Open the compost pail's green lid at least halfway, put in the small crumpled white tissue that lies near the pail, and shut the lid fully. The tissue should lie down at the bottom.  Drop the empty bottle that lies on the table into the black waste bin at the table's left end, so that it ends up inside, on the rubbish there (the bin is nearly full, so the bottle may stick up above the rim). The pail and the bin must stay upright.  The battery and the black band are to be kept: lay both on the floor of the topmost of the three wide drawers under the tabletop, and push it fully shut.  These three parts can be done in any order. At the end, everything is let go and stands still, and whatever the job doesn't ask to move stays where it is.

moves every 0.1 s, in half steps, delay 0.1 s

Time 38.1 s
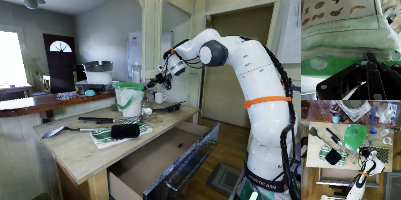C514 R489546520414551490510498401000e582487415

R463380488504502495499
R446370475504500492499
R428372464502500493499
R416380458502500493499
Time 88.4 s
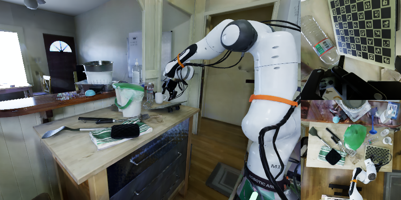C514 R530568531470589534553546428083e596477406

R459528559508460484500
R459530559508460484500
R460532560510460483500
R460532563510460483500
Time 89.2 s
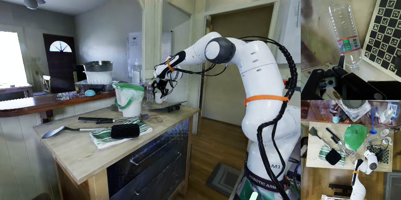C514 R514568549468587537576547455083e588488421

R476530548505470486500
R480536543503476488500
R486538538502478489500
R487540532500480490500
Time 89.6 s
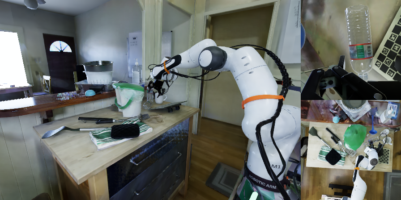C514 R508569556468586539583545467083e584496428

R493538528498482491500
R499542521497486492500
R504542515497488492500
R506542511495490494500
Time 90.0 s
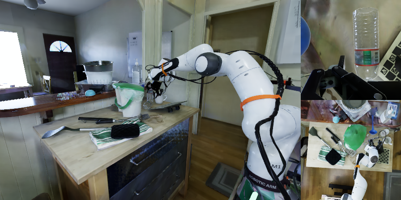C514 R504572561467586539585545472083e582502431

R509540508495492494500
R510540507495492494500
R512540506495492494500
R514538502494492495500
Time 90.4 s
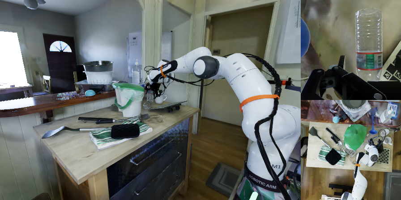C514 R502574563467586539586544474083e581505433

R517532500494492495500
R519528498494494495500
R519524495494494495500
R521524494494494495500
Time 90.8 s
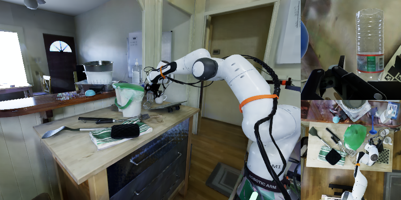C514 R502575564467586539586544474083e580507434

R520524493494494495500
R519522495495494496500
R516516498
R509508498
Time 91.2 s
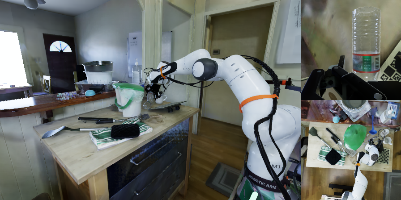C514 R504578563469588537587542475083e580508435

R502502496
R496498495
R495498494
R496498495
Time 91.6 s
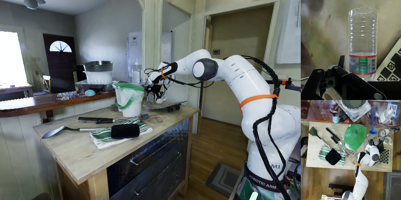C514 R505579563469588536588541476083e581508435

hold
hold
hold
hold
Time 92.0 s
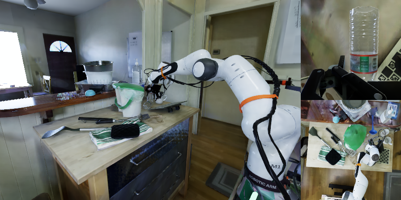C514 R504579563468588536587542475083e581508435

hold
hold
R496514505
R490532513
R485548519
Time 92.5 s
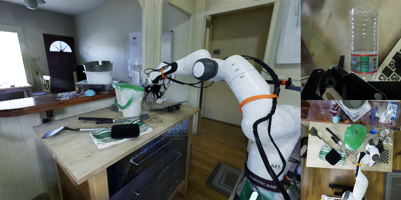C514 R504579563468588535587542475083e581509435

R478560527
R471564535
R466562538
R465558539
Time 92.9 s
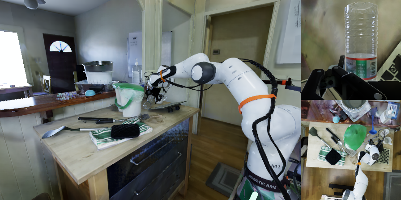C514 R503587564468589534588541475083e580513438

R466552538
R471534532
R478520524
R483508518504502499460
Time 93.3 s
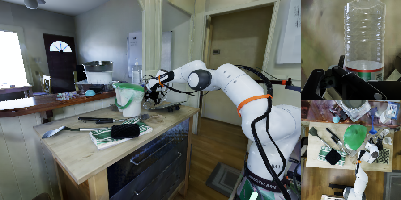C514 R500594567467588534587542475083e578521440

R488500514503502498460
R491500512503502498460
R493502510503502498460
R494504509503502498460
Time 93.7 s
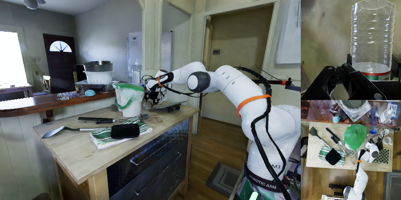C514 R499594568467588535587542476060e577524441

R495506506502502499460
R498506504502502499460
R501506502500502500460
R503506500
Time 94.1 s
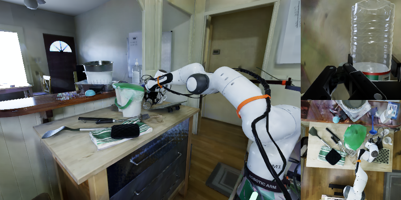C514 R498594569468588536587542476060e576526441

R504506499
R504504499
R504504499
R516474485
R528444471
R539422445496502498490
R545402423
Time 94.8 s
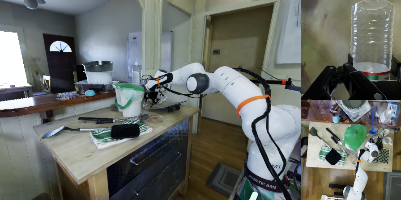C514 R499593569468588536587542475060e576523440

R543406405494502499490
R541422391492502499490
R539444383490502500490
R535458381488502501490
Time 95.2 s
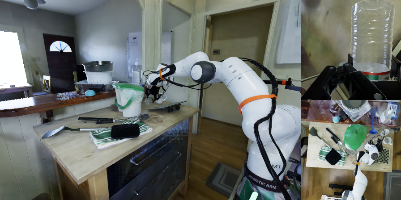C514 R503582561470589534587540473060e579509435

R531466379490502503490
R525466378490502503490
R523464377491502504490
R523462377491502504490
